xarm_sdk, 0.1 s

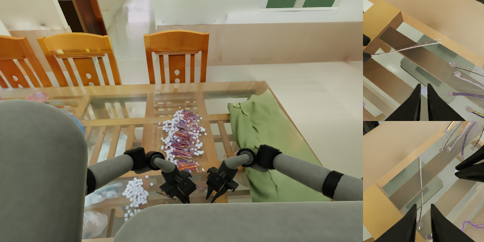R 290 -43 30, -52 48 -71, 67 74 1, 16. L 285 40 13, -56 -43 -71, -61 79 0, 7. Base. Camera 63 58 654, 69 -1 -73, -2 -100 0
right.set_servo_cartesian([290.3, -42.8, 30.2, 179.6, -45.0, 138.3])
right.set_gripper_position(152)
left.set_servo_cartesian([285.2, 39.9, 12.9, 179.9, -44.6, -142.4])
left.set_gripper_position(69)
base.move(0.0, 0.0, 0.0)

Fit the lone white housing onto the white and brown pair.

right.set_servo_cartesian([290.5, -42.9, 30.2, 179.5, -45.0, 138.4])
right.set_gripper_position(149)
left.set_servo_cartesian([285.0, 36.5, 37.0, 180.5, -45.6, -141.0])
left.set_gripper_position(0)
base.move(0.0, 0.1, 0.0)
